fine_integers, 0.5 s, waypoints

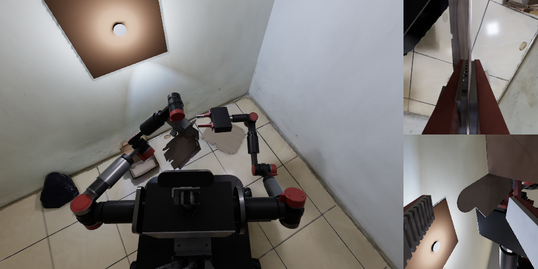R 462 -38 548, -11 99 7, -98 -12 14, 56. L 383 57 546, -1 0 -100, 69 72 0, 1. Camera -129 -40 1490, 48 -1 -88, -2 -100 0
46186,-3793,54816,-11699,12113,14360,5565,38251,5704,54617,-11731,-29075,33,81

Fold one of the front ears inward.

45835,-852,55143,-11725,12160,14330,5007,38251,5704,54617,-11699,-29141,22,0
